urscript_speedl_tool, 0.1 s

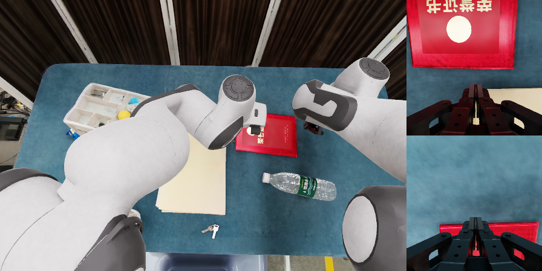R 363 794 336, -5 100 0, -13 -1 -99, 1. L 95 794 317, 6 99 9, -12 10 -99, 1. Camera 859, 0 94 35, 100 0 0

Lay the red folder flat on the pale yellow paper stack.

speedl(in_tool([-0.002, 0.000, 0.128, -0.04, 0.00, -0.07]), a=5) # right
rq_move(254) # right
speedl(in_tool([-0.004, 0.013, 0.128, 0.00, 0.00, 0.00]), a=5) # left
rq_move(254) # left
